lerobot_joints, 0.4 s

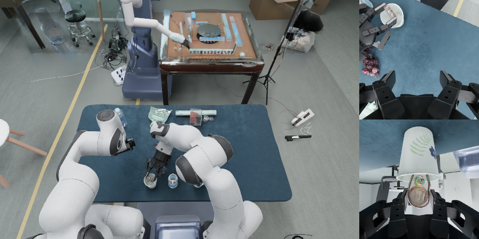R joints 40 33 -8 -116 54 92 -20, 262 150 115, -83 39 -40, -43 -90 1, 36. L joints -1 -37 7 -156 5 120 112, 338 286 277, 0 0 -100, -41 91 0, 72. Camera -108 -21 1256, 56 2 -83, 5 -100 1
{"right_j1.pos": 40.2, "right_j2.pos": 32.5, "right_j3.pos": -7.8, "right_j4.pos": -115.8, "right_j5.pos": 54.2, "right_j6.pos": 92.5, "right_j7.pos": -19.7, "right_grip.pos": 42, "left_j1.pos": -1.4, "left_j2.pos": -36.9, "left_j3.pos": 7.3, "left_j4.pos": -156.5, "left_j5.pos": 5.3, "left_j6.pos": 119.5, "left_j7.pos": 112.2, "left_grip.pos": 85}

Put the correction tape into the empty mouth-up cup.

{"right_j1.pos": 40.2, "right_j2.pos": 34.7, "right_j3.pos": -7.5, "right_j4.pos": -114.7, "right_j5.pos": 54.6, "right_j6.pos": 93.4, "right_j7.pos": -20.5, "right_grip.pos": 12, "left_j1.pos": -1.4, "left_j2.pos": -36.9, "left_j3.pos": 7.3, "left_j4.pos": -156.5, "left_j5.pos": 5.3, "left_j6.pos": 119.5, "left_j7.pos": 112.2, "left_grip.pos": 85}
